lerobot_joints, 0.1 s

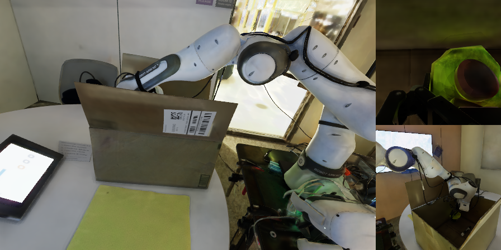R joints -4 60 -7 -75 37 121 52, 696 -26 79, -6 42 -91, 99 11 -1, 79. Camera 467 527 628, 1 -86 -52, -98 -10 15
{"j1.pos": -3.8, "j2.pos": 60.4, "j3.pos": -7.4, "j4.pos": -74.6, "j5.pos": 37.2, "j6.pos": 121.1, "j7.pos": 51.7, "grip.pos": 92}

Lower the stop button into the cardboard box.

{"j1.pos": -5.0, "j2.pos": 63.3, "j3.pos": -6.8, "j4.pos": -71.2, "j5.pos": 38.0, "j6.pos": 120.5, "j7.pos": 51.7, "grip.pos": 69}
